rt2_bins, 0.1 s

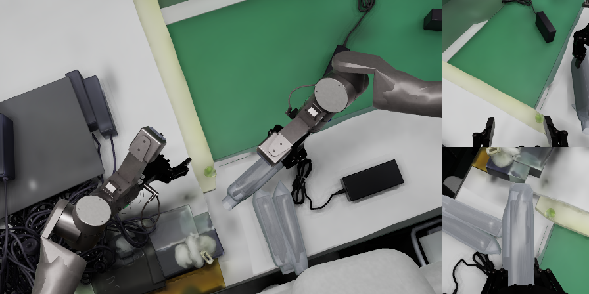R 329 -57 113, -19 46 -87, 93 38 0, 32. L 403 144 168, 39 -68 -62, -87 -50 0, 69. Camera 141 131 1255, 21 -7 -97, -33 -94 0

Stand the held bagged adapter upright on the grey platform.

0 128 128 128 128 128 128 255 128 128 128 128 128 128 0
